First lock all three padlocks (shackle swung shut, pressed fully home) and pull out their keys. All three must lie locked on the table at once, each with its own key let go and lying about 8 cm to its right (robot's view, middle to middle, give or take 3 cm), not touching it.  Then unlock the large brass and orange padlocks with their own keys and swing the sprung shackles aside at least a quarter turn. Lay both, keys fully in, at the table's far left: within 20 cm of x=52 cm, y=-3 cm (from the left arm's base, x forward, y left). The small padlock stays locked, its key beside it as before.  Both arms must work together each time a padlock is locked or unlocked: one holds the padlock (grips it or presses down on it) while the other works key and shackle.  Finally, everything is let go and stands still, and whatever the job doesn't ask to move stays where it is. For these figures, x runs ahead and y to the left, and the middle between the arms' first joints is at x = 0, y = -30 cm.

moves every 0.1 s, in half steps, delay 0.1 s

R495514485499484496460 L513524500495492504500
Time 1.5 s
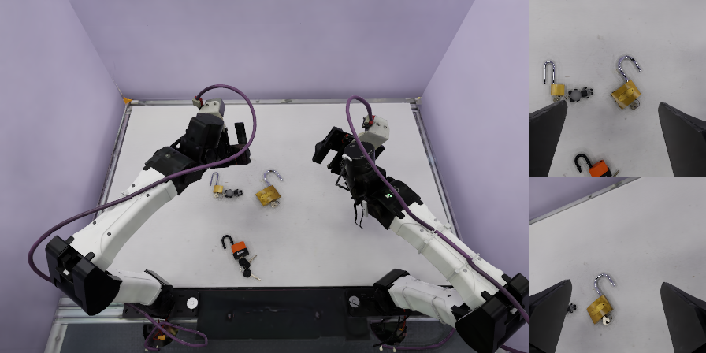C559 R545671372492536593590542491088 L477674372523563575596475492089

R489530472498468492460 L523548499489482505500
R485542458498454488460 L534570500486474508500
R480538454500446487485 L534582502484468509500
R472528454505442488490 L526578505486462510500
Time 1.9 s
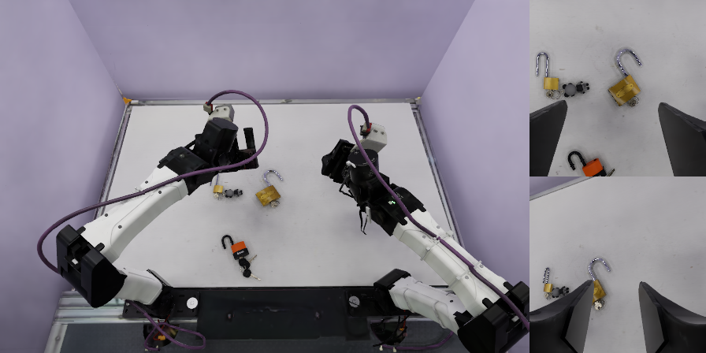C559 R545678368483540590592539500042 L482681371518568571597477497089

R468528455505438488500 L521570508488460510500
R467530453505438488500 L522564510490458509500
R467530453504436486500 L525556513492458507500
R467530452505436488500 L527552513493458506500
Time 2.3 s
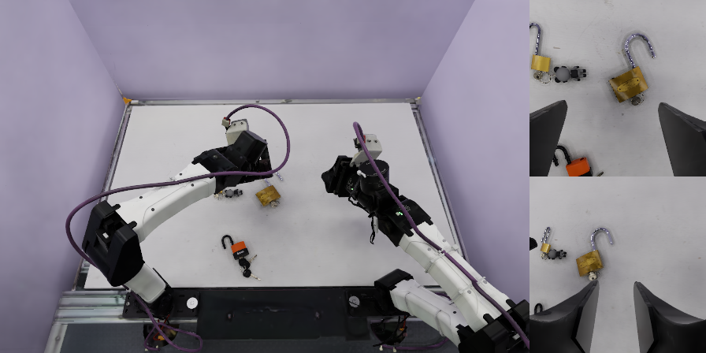C559 R543685361463544582591534523036 L487696370503576565598485512089

R466532450505434488500 L526552511492458509500
R469538447504434486500 L523556508492458509500
R469540445504434486500 L523558506491460511500
R475526457505450490500 L507536504497468509500
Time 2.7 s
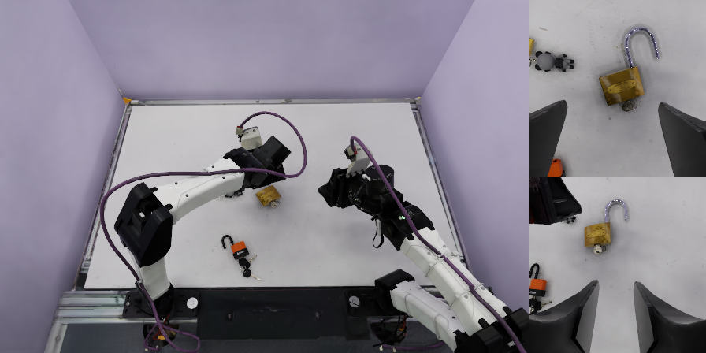C559 R540691354445547569584529546036 L494707370490580559595491528089

R477524459503454491500 L505532503497470509500
R482522461504458493500 L503524503498472509500
R485526463502458491500 L508524506498474509500
R489524472500468494500 L504520505498480509500
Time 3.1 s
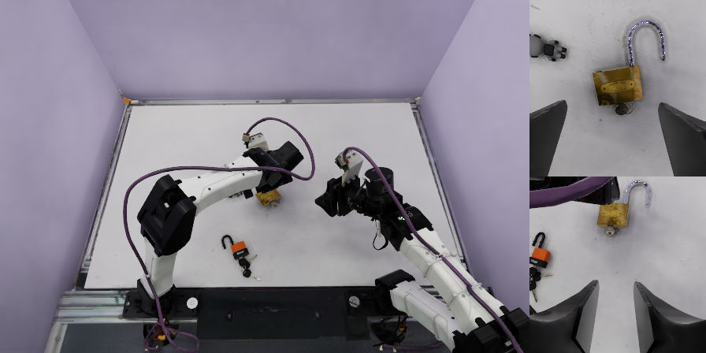C559 R537695349435550557574526562036 L498714370482582553592495540089

R488520474500472494500 L498520501497482509500
R491518476501474496500 L494510502498484509500
R491520478501476496500 L499508504500484508500
R491522478499478496500 L499510502500486508500
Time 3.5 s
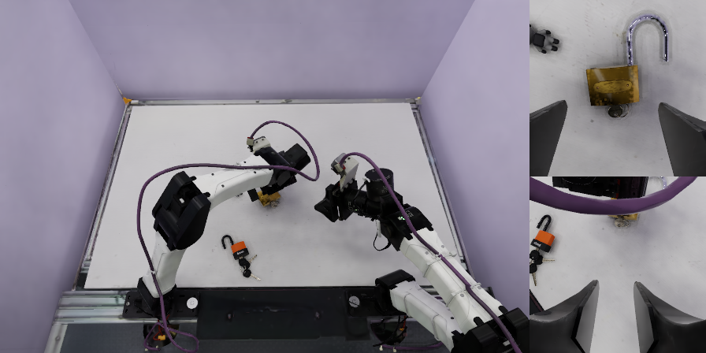C559 R536696346430551550567523571036 L500718370477584549589498546089

R492520479499480496500 L496512501501488510500
R492516481499480496500 L494510502501488510500
R494516481499480496500 L494506502501488510500
R495514483499482496500 L495504504501490510500
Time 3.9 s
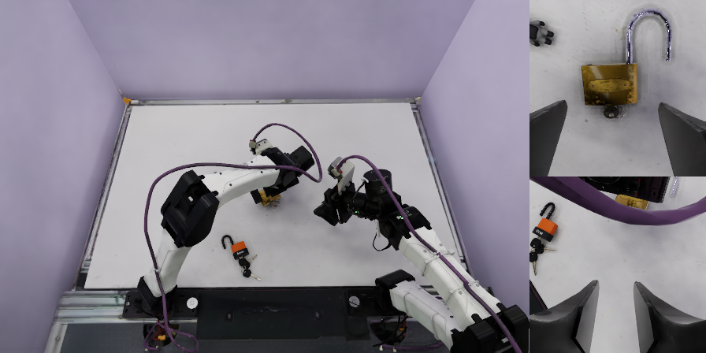C559 R535699344427552544562522575036 L501722370474585546587500549089

R496510487499486498500 L490500503503492510500
R495506489499490498500 L488496502502494508500
R496504493500492500500 L486492502502496508500
R496502493500494500500 L487492504504496507500
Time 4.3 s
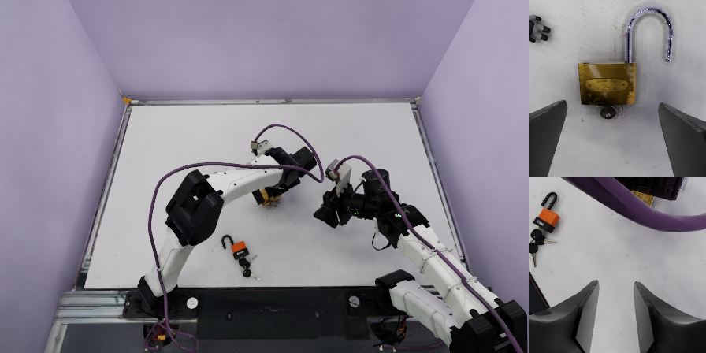C559 R535700343426554541559522577036 L502723370472585545586501551089

R498502494 L487492504504496507500
R496502493 L487490504504496507500
R498502494 L489492503504498507500
R497502497 L493492504502498506500
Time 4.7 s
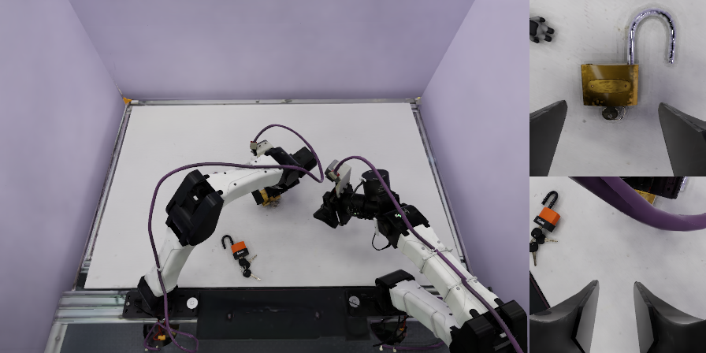C559 R535701342426554540558522578036 L501722370471584545585502552089

L497496503
hold
hold
L498504499
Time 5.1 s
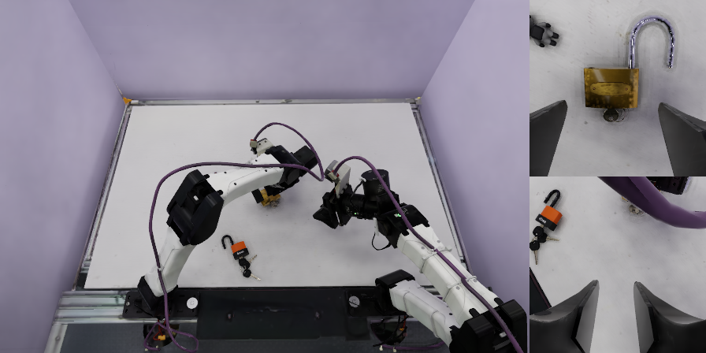C559 R535701342425554539557522579036 L501721370469583546585502553089

L499504498
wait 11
L495520504
L492534509
L493536511502502499500
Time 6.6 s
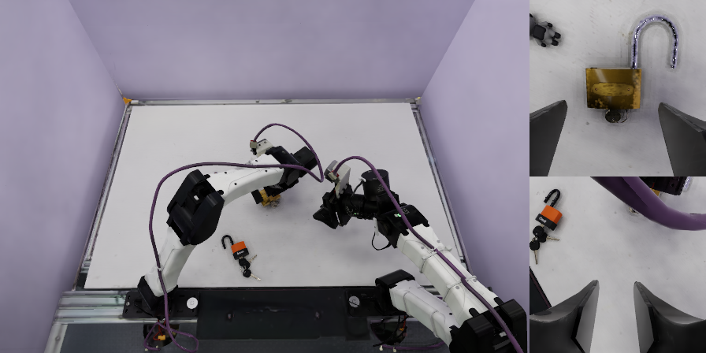C559 R535701342425554539557522579036 L500723370468583545585504553089

L500534513
L501528516
L501524518
L499518519
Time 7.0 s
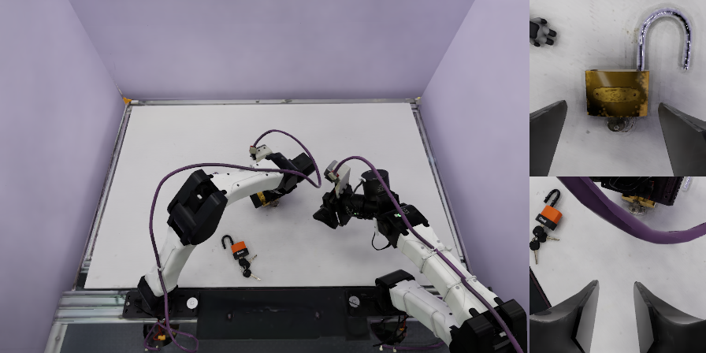C559 R535701342425554539557522579036 L499728369468583546585504552089

L499518517
L498516513
L495518512
L495520512
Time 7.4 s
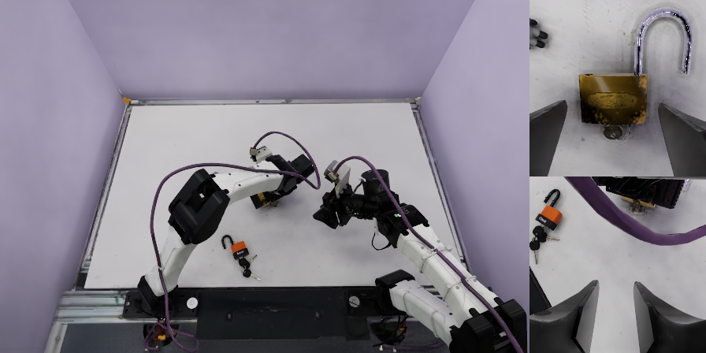C559 R535701342425554539557522579036 L500731370469583546585503552089

L497516511
L498510513
L497506511
L497502511
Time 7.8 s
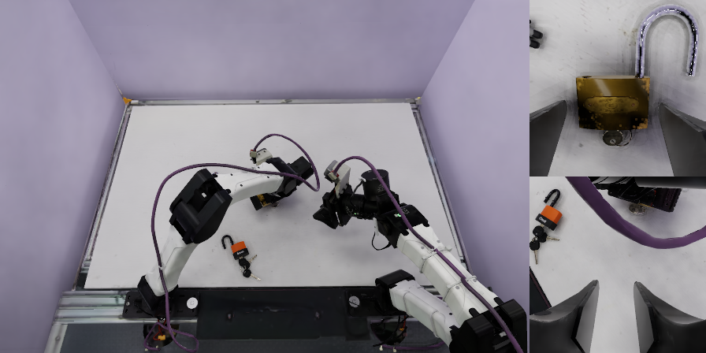C559 R535701342425554539557522579036 L500733370469583546585503552089

L495500510
L495500510
L495500510
L494500508
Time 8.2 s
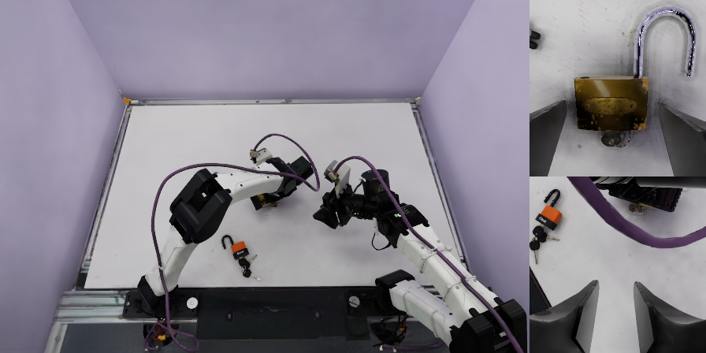C559 R535701342425554539557522579036 L500733371469583546585502552089

L497500505
hold
hold
hold
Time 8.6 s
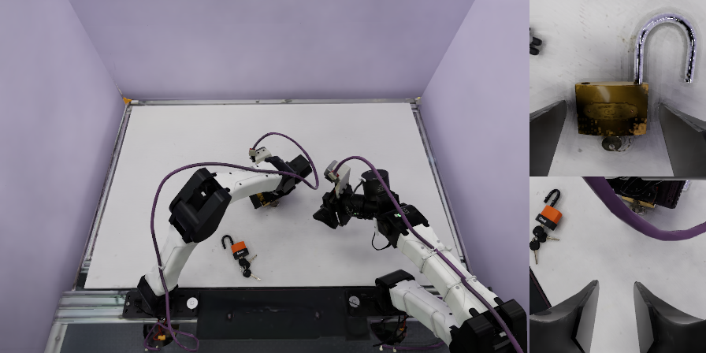C559 R535701342425554539557522579036 L499734372469583546585503552089

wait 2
L500500500500502500460
L500500500500502500460
L500500500500502500460
L500500500500500500460
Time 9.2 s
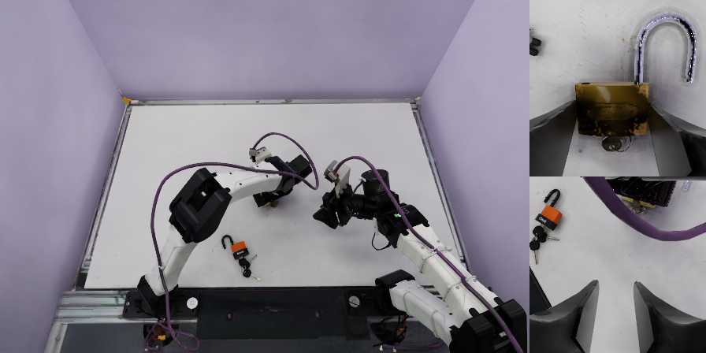C559 R535701342425554539557522579036 L499734372469583547586503552067

L500500500499500498460
L500500500499500498460
R496502499501498502508 L499470498501506498490
R491504498501498502508 L498440494501512498490
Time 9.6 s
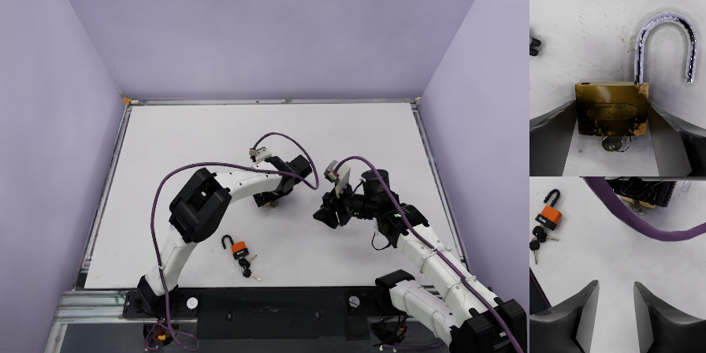C559 R535701342426554539557522579037 L499734372469583547586503551067

R489504497501498502506 L498428494501514498490
R484504496499496504500 L497424490505528494490
R480504496499494504500 L499418490509540489490
R475506495498494507500 L501422489514550485490
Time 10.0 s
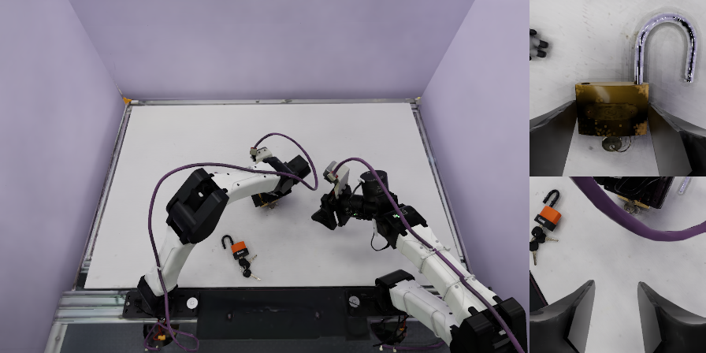C559 R534702342425554539557522579044 L497732370471583547590507544067

R473504493498494507500 L515424500517556480490
R473504493498494507500 L529430512522558475490
R473502493500494508500 L532438517522560475490
R474502495500494508500 L534440517523560472490
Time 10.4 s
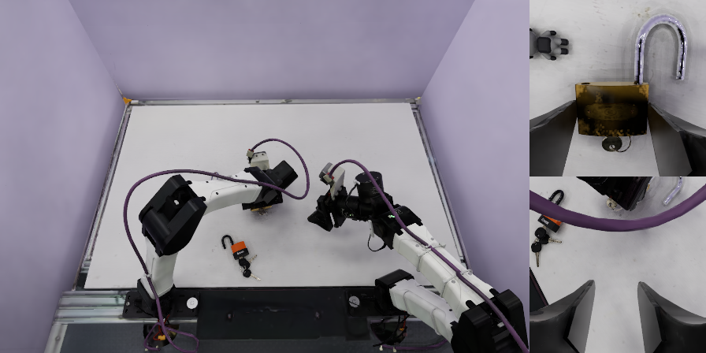C559 R531704342423553537555524580044 L492729365484584552598506521067

R473504493500494508500 L537438518523562472490
R472500496500494508500 L541436517524562470490
R472500496500492508500 L543432518524564470490
R472500496500494508500 L545430518526564469490
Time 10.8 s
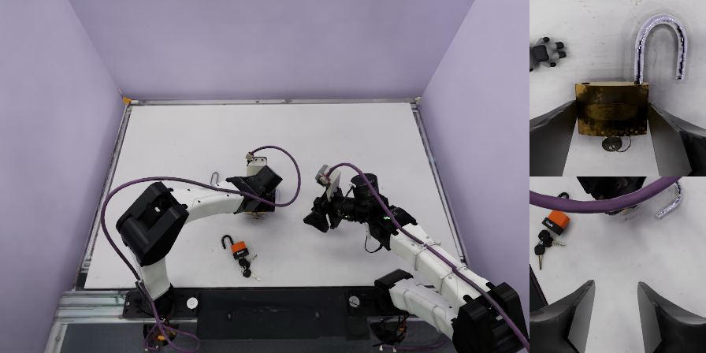C559 R528705341421551535553525581044 L490730362502584554600501494067

R471502494500492506500 L547430517526564467490
R471502492498492509500 L548428515526566467490
R471500494498492509500 L548428515526566467490
R473502493498494509500 L550426514528566467490
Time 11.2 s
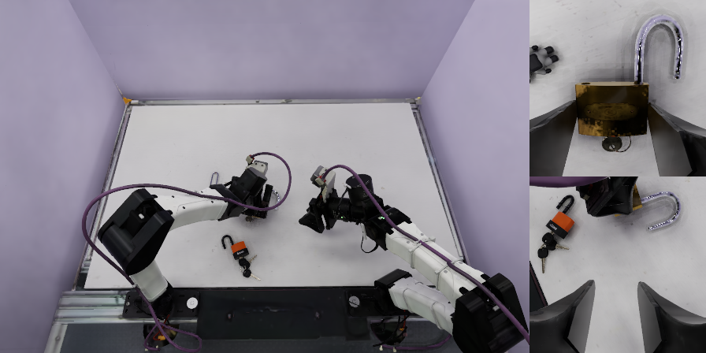C559 R525707341420550533550526582044 L489730360521583552595496468067

R471500492500492508500 L550424512527568465490
R470498490500492508500 L549424510527568465490
R471500492500492508500 L548422508529570464490
R471500494500492508500 L548422508529570464490
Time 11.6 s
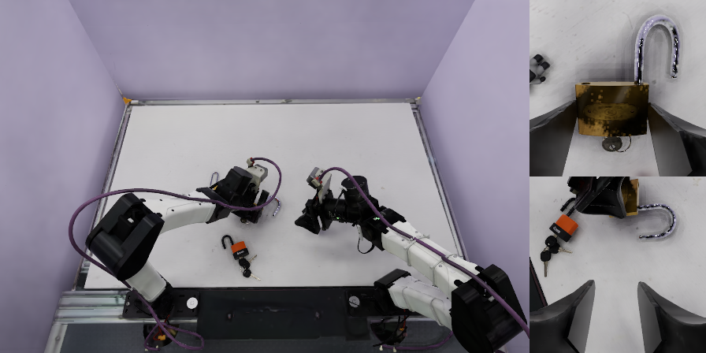C559 R522708341418548531548528583044 L488730359538581545583492445067

R471500494498492509500 L549422504529572464490
R471500492498492509500 L549422502529572464490
R471498492498492509500 L548422500529574464490
R472500490500492508500 L545422497529574464490
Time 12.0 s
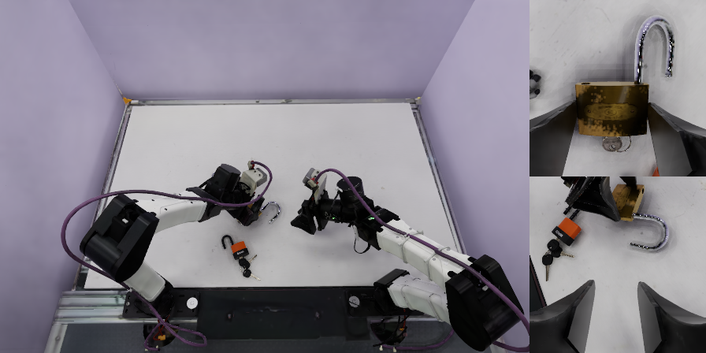C559 R519709341416546530546529584044 L488730357553577535565489425067

R470498490500492508500 L542424494526574463490
R472500490500492508500 L539428490525576465490
R471498492498492509500 L537432485521576466490
R472500492498492509500 L537434483519576467490
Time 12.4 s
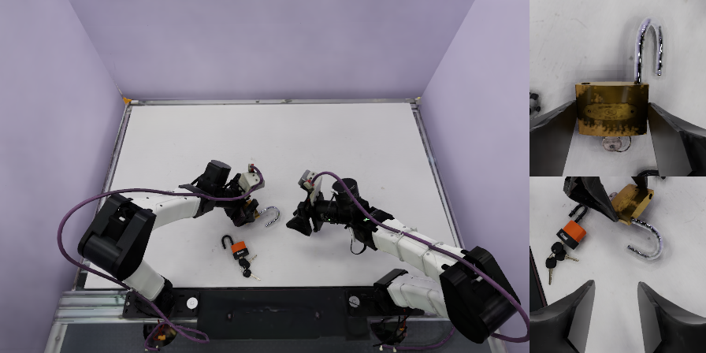C559 R516711340415545527543530585044 L488728356566571522541489410067

R471500492498492509500 L537434485519576467490
R476496490500492508500 L536436489516560468490
R476494490500492508500 L533438486514558469490
R476494490500492508500 L532440482512558469490
